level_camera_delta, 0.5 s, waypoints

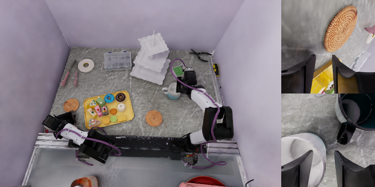R 278 903 507, 2 77 64, 100 0 -3, 41. L -420 944 341, -29 71 64, -28 -70 65, 30. Camera 972, 1 89 46, 100 -1 0

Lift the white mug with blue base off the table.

R500499497499500500459 L500500500500500500501
